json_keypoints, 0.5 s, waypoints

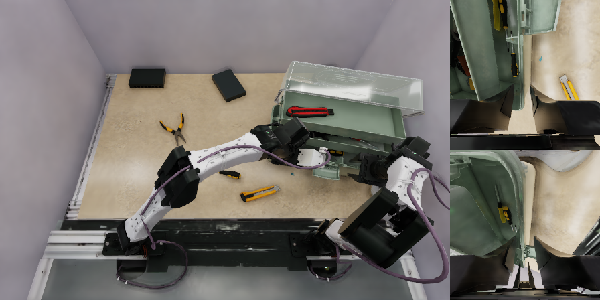R 230 -432 105, 38 -6 -93, -90 20 -38, 40. L 283 -203 111, 23 -55 -80, -90 19 -39, 38. Camera -109 12 864, 48 0 -88, 0 -100 0
{"right": {"points": [185.1, -425.5, 216.1, 257.0, -438.4, 116.4, 203.1, -426.4, 93.8]}, "left": {"points": [255.5, -137.0, 207.0, 256.9, -197.5, 99.4, 309.4, -208.4, 121.9]}}

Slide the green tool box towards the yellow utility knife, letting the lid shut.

{"right": {"points": [191.9, -427.2, 214.1, 246.4, -438.2, 107.3, 228.3, -434.4, 99.5]}, "left": {"points": [259.3, -136.5, 199.8, 276.8, -202.4, 100.6, 294.8, -206.2, 108.4]}}
